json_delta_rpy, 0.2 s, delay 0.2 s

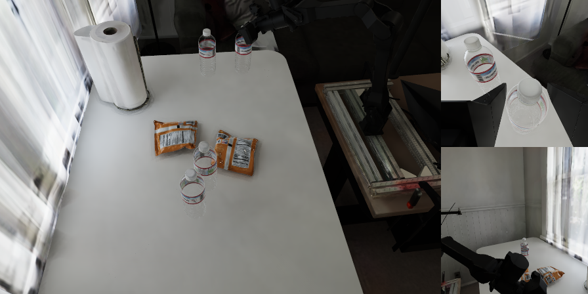R 398 -360 193, 63 -57 -53, -67 -74 0, 50. Camera 597 693 848, -6 -62 -78, -99 10 0

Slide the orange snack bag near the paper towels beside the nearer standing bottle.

{"arm": {"position": {"x": -22.0, "y": 20.4, "z": 30.6}, "rotation": {"roll": 0.1, "pitch": -0.1, "yaw": 0.0}, "grip": 1.00}}
